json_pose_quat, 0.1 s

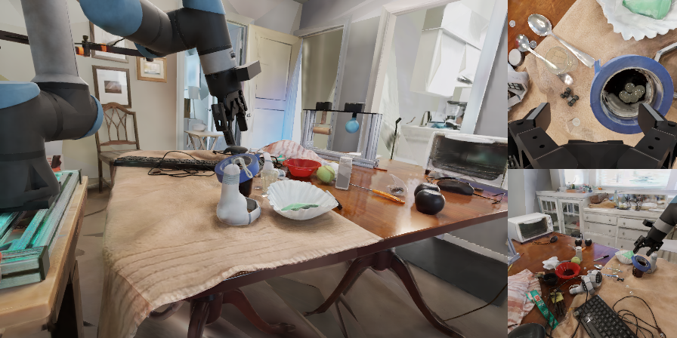R 460 -98 169, 36 8 -93, -65 -69 -32, 85. Camera 200 -677 237, 46 86 -23, 89 -46 8
{"arm": {"position": [0.460, -0.098, 0.169], "rotation": [0.110, -0.906, 0.379, -0.155], "gripper": 0.085}}

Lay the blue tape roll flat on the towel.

{"arm": {"rotation": [0.111, -0.905, 0.381, -0.155], "gripper": 0.081}}
